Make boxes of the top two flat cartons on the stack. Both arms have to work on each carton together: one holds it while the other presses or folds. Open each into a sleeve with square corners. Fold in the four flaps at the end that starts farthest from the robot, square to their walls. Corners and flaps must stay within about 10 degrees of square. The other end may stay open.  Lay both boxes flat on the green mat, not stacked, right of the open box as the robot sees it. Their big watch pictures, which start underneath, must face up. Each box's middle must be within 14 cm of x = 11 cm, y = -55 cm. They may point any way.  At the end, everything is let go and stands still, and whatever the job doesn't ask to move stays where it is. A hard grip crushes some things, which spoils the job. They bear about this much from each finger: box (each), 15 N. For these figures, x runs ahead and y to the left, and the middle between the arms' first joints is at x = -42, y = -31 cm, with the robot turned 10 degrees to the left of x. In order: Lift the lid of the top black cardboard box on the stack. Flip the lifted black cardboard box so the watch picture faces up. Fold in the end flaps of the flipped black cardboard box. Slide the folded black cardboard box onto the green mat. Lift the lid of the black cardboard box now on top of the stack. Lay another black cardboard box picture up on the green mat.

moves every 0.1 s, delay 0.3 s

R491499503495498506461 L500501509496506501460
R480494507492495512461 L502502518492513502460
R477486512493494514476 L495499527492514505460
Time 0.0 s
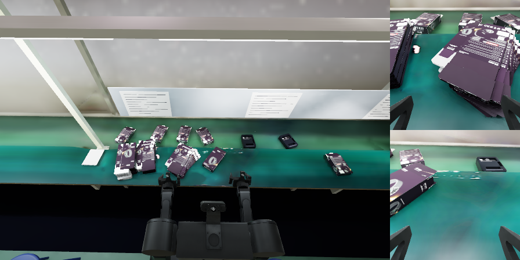C550 R575786388502537593600498498099e583784267 L454789387498539592600501502099e445784267

R476483514494495515500 L497498529491514505460
R478485512494495515500 L502503526490515503460
R477488511492495515500 L500504526490515503469
R479489512492496514500 L497505526490514504489
R477490512492495515500 L497505526490514504500
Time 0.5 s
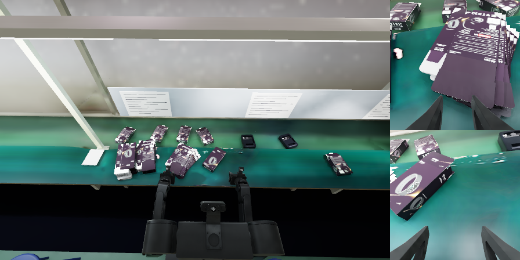C550 R566786390485552584598520505059e581784275 L455791395516554583598504479022e433780280

R479493511492495514500 L499506523490513503500
R484494510493497512500 L497505520492510503500
R486495509495498510500 L498505516493509503500
R491496506498499506500e503498510 L499505509495505501500
R492497505498499504500e506498509 L498503508497503501500
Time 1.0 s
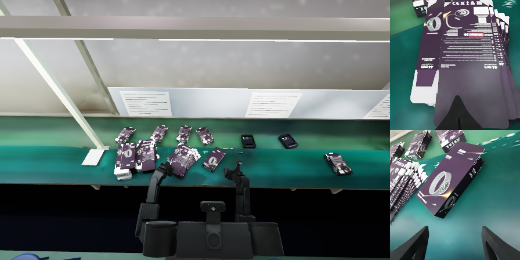C550 R555783394463559572589545508059e577784286 L456792407532568566589503454000e422772299

R490498504497496503500 L500504506496505501500
R493496506498497504500 L499501510496505501500
R495495507498498504500 L498499511497504501500
R494497505497498504500 L499501509497505501500
R493496506498499505500e507497510 L500503508496505501500
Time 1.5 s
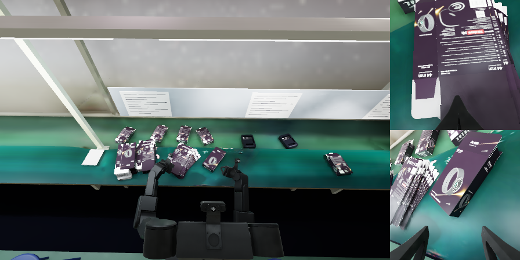C550 R550782395454559566582556507059e576784291 L456794411536574557583502445000e419767308

R495496505499499503500e510497507 L498502506497502501500
R499499502 L499500504
R502498503
R501498503
R501498503
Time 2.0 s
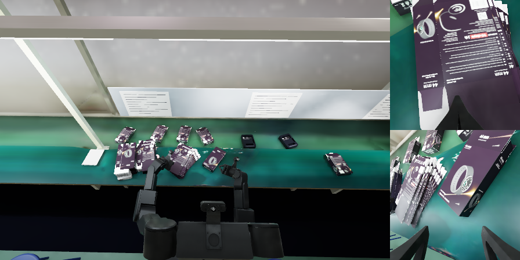C550 R547781396448558562578563506059e577783294 L455793414538577552580500440000e419763315

R501498503
R501499502
L499498501
L500498501
hold
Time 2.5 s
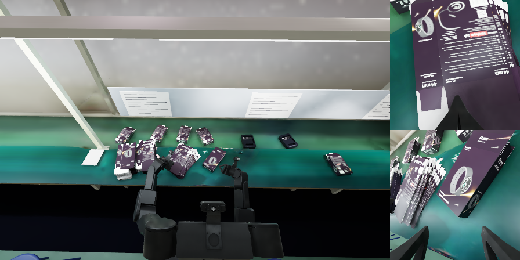C550 R547781397448559562578562507059e577783294 L455794414538577551580500440000e418763315

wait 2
R491498503496498507500 L501508500
R482496505491496513500 L500516500
R478494510490495514500 L499519498
R475493510490495516500e499493523 L499518498
R474496508488495516500e503492522 L499513499
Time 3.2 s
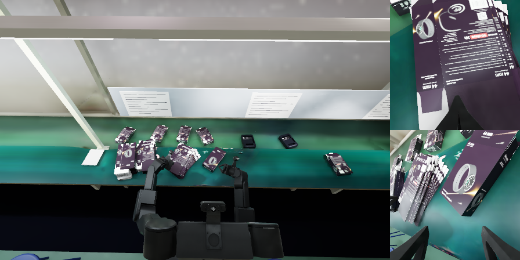C550 R546781397445558560576565507059e578783295 L456794415539576551580500440000e418763315

R476500506489493513500 L498511499
R481498508489495514500 L494506502
R478498508488495515500e501491520 L490504504
R474496508489495516500e503490520 L484503509
R476500506489493512500 L480503512
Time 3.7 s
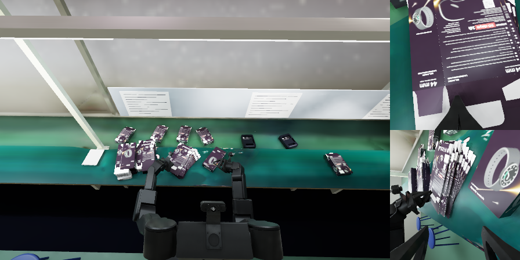C550 R535777401425550543555583500059e577779307 L455800415539577551580500440000e418763315

R481500507488495514500 L479503513
R479498509487496515500 L479503512
R474496507488495515500e498489519 L487498505
R474495506490495514500e503488519 L494493499
R485504503493495506500 L500492498
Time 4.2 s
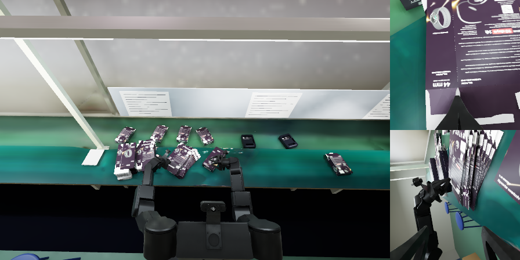C550 R526776405410536526533593486059e577775316 L449800420540576551579500439000e417759320

R495505504494498505500 L502488498
R494502503495498505500 L501487496
R492498503496499506500e508493508 L500486497
R492496503497499505500e511492508 L500489496
R496504500497497500500 L501494494
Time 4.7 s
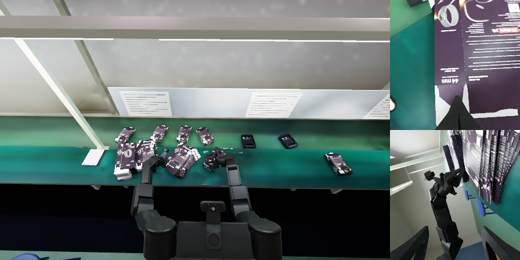C550 R516774407403519514515595473059e575770324 L446797421538578549579499439000e416757321

R497502502497499503500 L501495493
R495500502497499504500 L500494493
R494499500498499504500e506495505 L499495495
R496497501e507496504 L499498496
R500503499500499497500 L499500496
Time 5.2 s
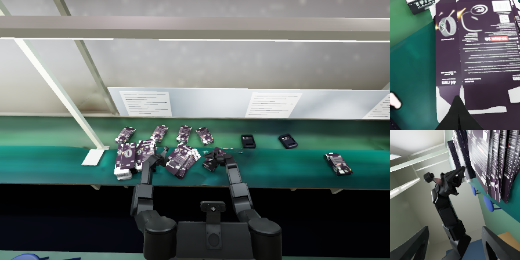C550 R513773409401513511509594468059e578768327 L447792420538578550579500439000e415757320

R502502500 L499501496
L499501496
L499501496
L500501497
hold
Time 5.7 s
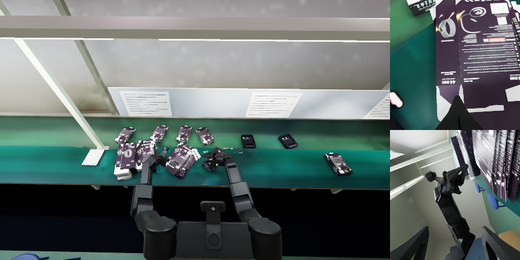C550 R511772408401509509506594467059e579767328 L447791420538577551579501439000e415757320

hold
hold
hold
hold
hold
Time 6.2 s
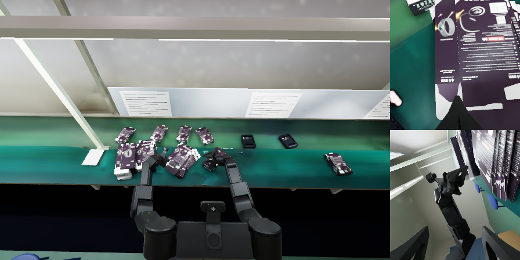C550 R511772409401510510506594467059e579766329 L447791419538577551580500439000e415758319

hold
R492497503496498506500 L509511496500507500500
R484495506491495512500 L518522491500513500500
R485498507492497510500 L513524492497508501500
R485498503496498504500 L503521497496502501500
R491499498e505495505 L501515501
R495499499e510494505 L499515501
R498504498501498497500 L499512502
R503501501 L496509505
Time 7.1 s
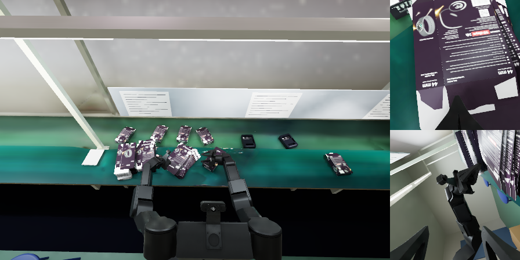C550 R508771411400500506497591460059e576764332 L451796417545575548572500431000e415758319

L493506507
L489502513
Re508495504 L486501516
Re509495504 L489495510
R501504499 L494489503
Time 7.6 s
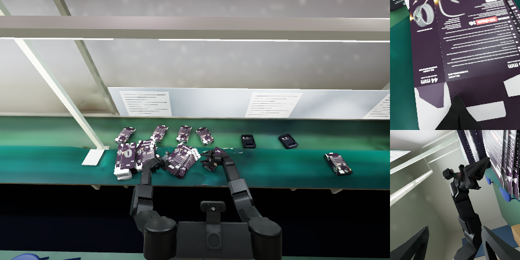C550 R507771410400500505498592460059e578763333 L449801417546576546572499430000e415756321

L499490500
L502487502
L502486502
L502487501
L501490499
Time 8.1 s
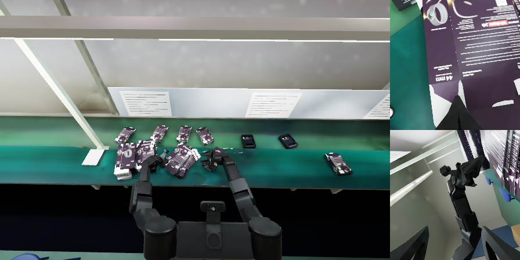C550 R508771410400500505498592460059e580762334 L446798420544578545572499431000e414753324

L502492498
L502493498
Re505497502 L502492499
Re505497502 L501495500
R502501501
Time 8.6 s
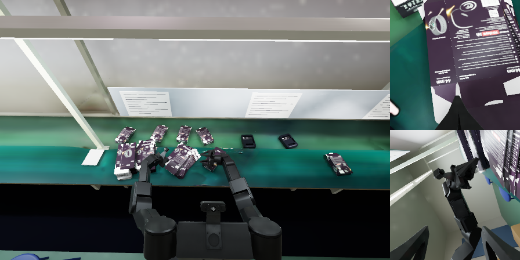C550 R507771410400500505498592460059e580762334 L447793419544577545572499431000e414754323

hold
hold
hold
hold
hold
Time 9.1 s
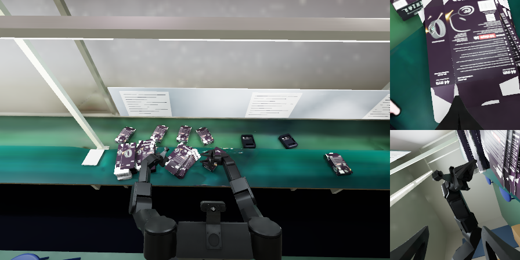C550 R507771410400500505498591460059e581761334 L447791419545577546572500430000e413754322

L507512496500501500500
L515524492500502500500
L514527491
L511521495
L508513501
L503513502
L499510504
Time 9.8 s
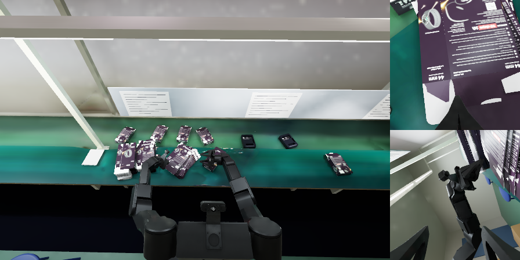C550 R507771410400500505498592460059e581761334 L448797417545576547572501430000e414756320

L497507506
L494501512
L492501514
L496494508
L501486501
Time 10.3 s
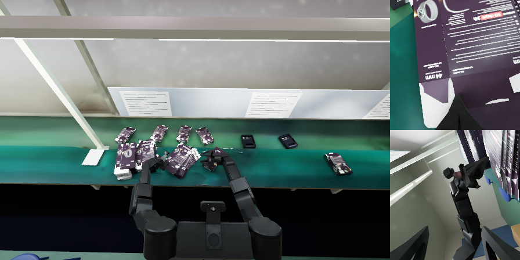C550 R507771410400500505498592460059e581761334 L447801418546576546571500430000e414755322

L506476498
L507467499503501500500
L505480499
L503494499
hold
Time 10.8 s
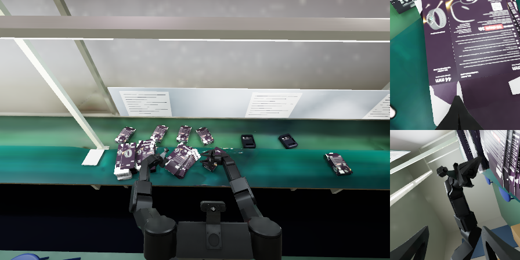C550 R507771410400500505498592460059e581761334 L446797420545578544571498430000e414753324

hold
hold
hold
L501499500510517511532
L501500500520535521532
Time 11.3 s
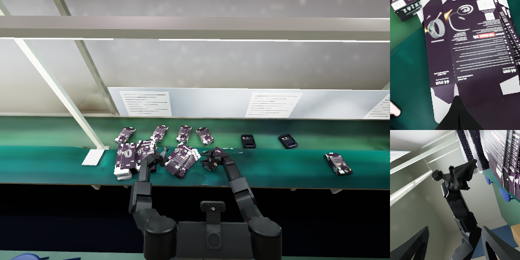C550 R507771410400500505498592460059e581761334 L447792419545577545570500429000e413754323

L498498501522539525524
L497487507524539524505
L504490502523541525500
L505495500522541526500
L499500496516531518500
L489503494510520510500
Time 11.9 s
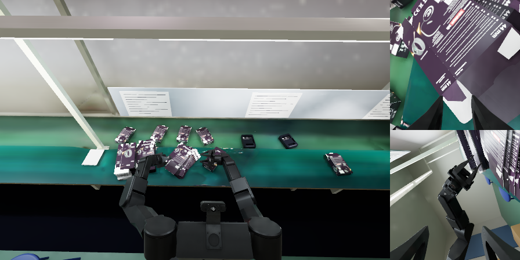C550 R507771410400500505498592460059e581761334 L446793419546576547510547413031e405740327

L479508494509516509500
L477508494509514508500
L484506497504507505500
L484509496503506505500
L485509498505509505500
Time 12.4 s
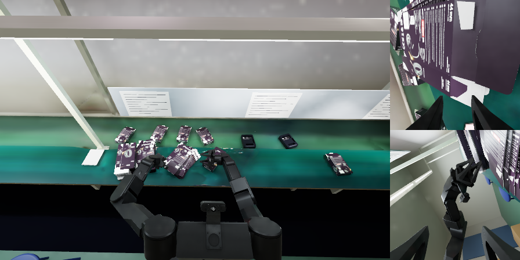C550 R507771410400500505498592460059e581761334 L444794417549574546461566435031e399730328

L480510496503506505500
L481509498501502504500
L489510500
L496512501
L499513502
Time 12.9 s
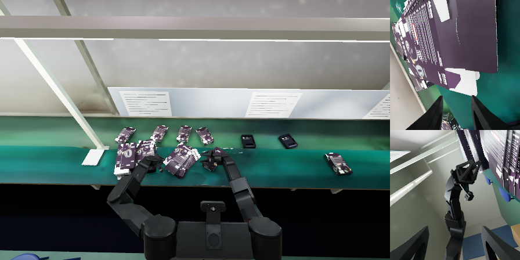C550 R507771410400500505498592460059e581761334 L438794417553571546447570453031e396728326

L502513503
L505514503
L505512503
L501509501
L500507500
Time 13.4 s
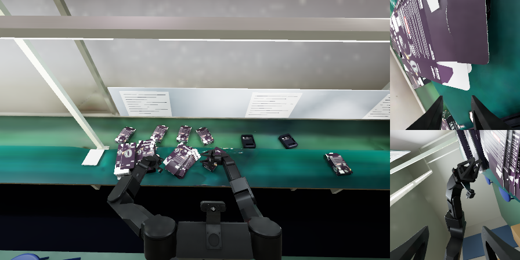C550 R507771410400500505498592460059e581761334 L436796418552572547446570452032e397728327

L499506500
L499507500
L499506500
L499506500
L501504501
L502502501
hold
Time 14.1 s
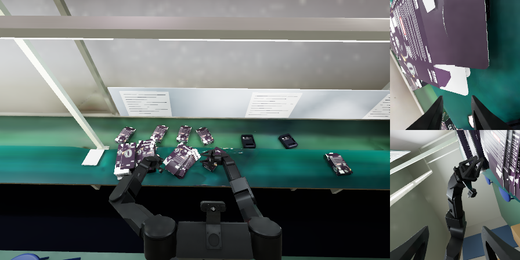C550 R507771410400500505498592460059e581761334 L437798418551572546446569452032e398729328

hold
hold
L501502502
L503504503
L504506503
L505505503
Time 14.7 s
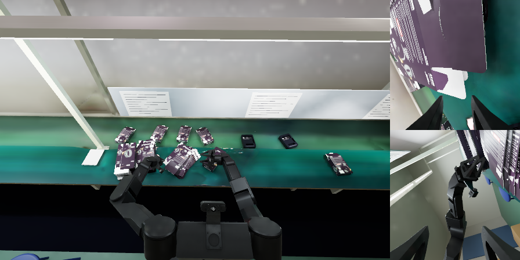C550 R507771410400500505498592460059e581761334 L437799418551573546446568451032e399730328

L504505503
L504505503
L502503502500500500474
L500501501500500500474
L499500501500500501488
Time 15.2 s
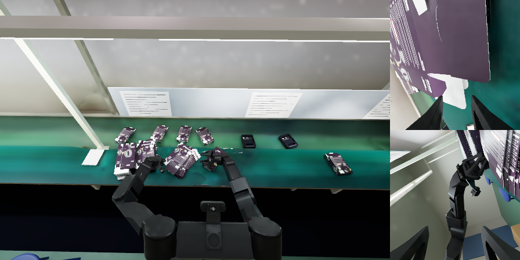C550 R507771410400500505498592460059e581761334 L439802419551573545445568451032e401731330

hold
hold
hold
hold
hold
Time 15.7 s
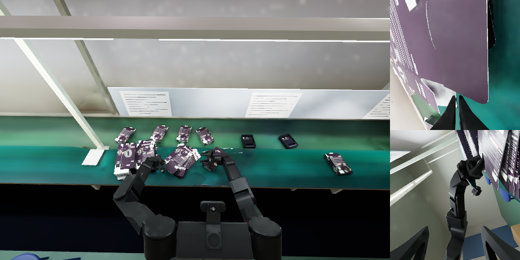C550 R507771410400500505498592460059e581761334 L440802419551573545445568452004e401732330

hold
hold
L499501500500500500496
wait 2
L499500500500499500508
hold
L499492496504497495500
L498482494509494491500
L498483487511494489500
L498488482511494489500
L502491481511494488500
L503490479511495488500
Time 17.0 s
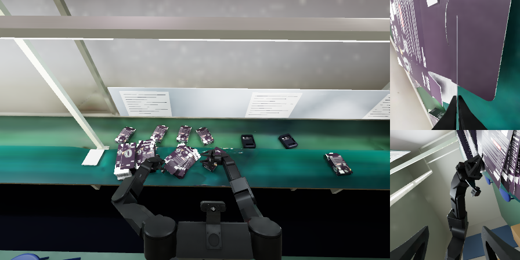C550 R507771410400500505498592460059e581761334 L439800419552566554452575454002e399733326

L502493480511495489500
L501495482511495490508
L502495488507496493500
L501496491507496494500
L502492494509496493500
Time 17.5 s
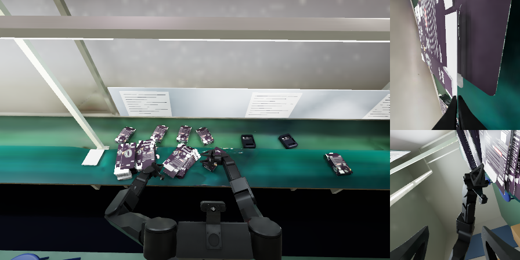C550 R507771410400500505498592460059e581761334 L438799411555545571471589466002e394739312

L502497492507496493500
L502498494505497495500
L503499497506496494500
L503498498509496492500
L500504497507495493500
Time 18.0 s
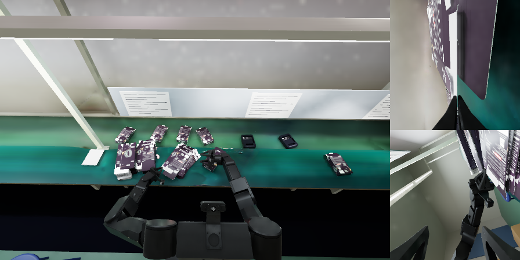C550 R507771410400500505498592460059e581761334 L437800406553533578479595475002e394744305

L497505498503495496527
L497500500501497497527
L497495501501498498516
L497494502
L499494501
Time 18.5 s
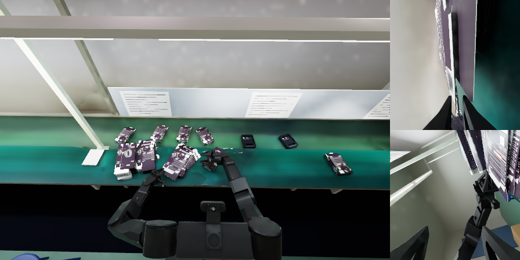C550 R507771410400500505498592460059e581761334 L439801405552521583487598483012e397749303

L499494501
L500496500
L501498501500503499500
L502499502500506499500
L500498505501503500500
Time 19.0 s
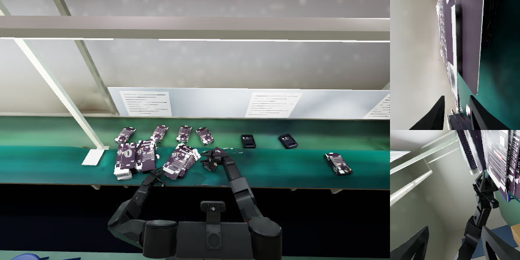C550 R507771410400500505498592460059e581761334 L437801405550520584488598483028e397749303

L497500505
L499496506
L500495506
L500495506
L501495506
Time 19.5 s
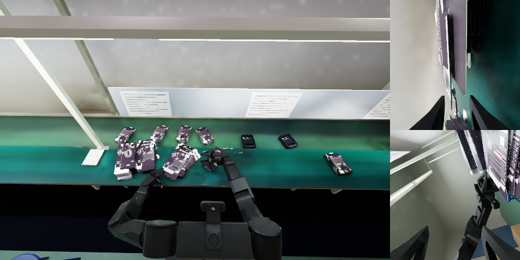C550 R507771410400500505498592460059e581761334 L438802403555521581488598483028e397749303

L501497504
hold
hold
hold
hold
L501499502
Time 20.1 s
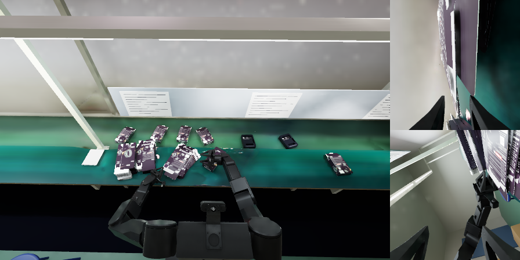C550 R507771410400500505498592460059e581761334 L438801405555520581489598484028e397749304

L503500504
L505500505
L505501505
L503502502500501500478
L501502500500500500478
L501503498499500501491
L502502498
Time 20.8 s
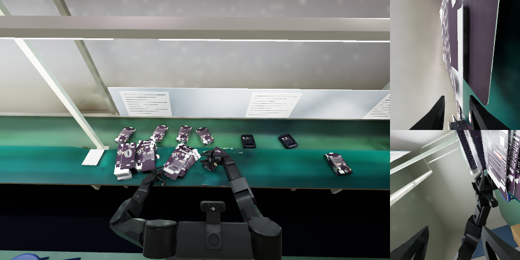C550 R507771410400500505498592460059e581761334 L439800407555519582489598485028e398750305

L502501498
L502501498
L502501498
L501501498
hold
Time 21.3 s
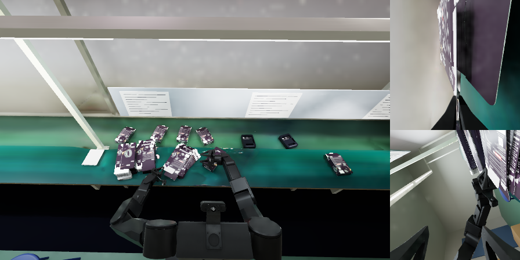C550 R507771410400500505498592460059e581761334 L439800407554519582489598484003e398750305

hold
hold
hold
hold
hold
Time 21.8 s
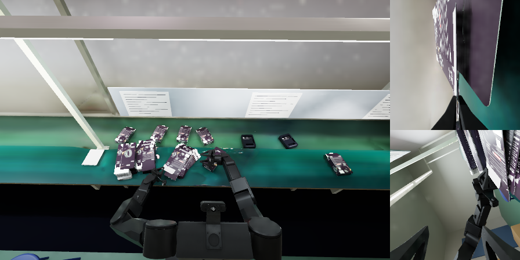C550 R507771410400500505498592460059e581761334 L439801407555519582489598484003e398750305

hold
L501500500500500500496
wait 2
L501500500500500499508
L500499500
L499494500
